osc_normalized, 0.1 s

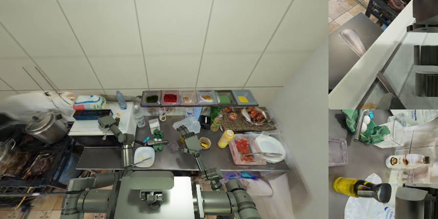R 405 -160 342, 44 45 -78, -90 18 -40, 120, tips -60 -30 152, -99 -164 147, -77 -188 143, -6 -90 63. L 539 459 332, -8 15 -99, 36 92 11, 21, tips -57 92 119, -58 118 115, -34 140 123, -11 105 32. Camera -55 -61 1267, 64 3 -77, 2 -100 -3

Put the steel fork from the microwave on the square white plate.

[0.000, 0.000, 0.000, 0.000, 0.000, 0.000, -1.00, 0.000, 0.000, 0.000, 0.000, 0.000, 0.000, 0.000, 0.000, 0.000, 0.000, 0.000, 0.000, -0.001, 0.001, -0.005, 0.006, -0.001, 0.002, 0.65, 0.000, 0.000, 0.000, 0.000, 0.000, 0.000, 0.000, 0.000, 0.000, 0.000, 0.000, 0.000]
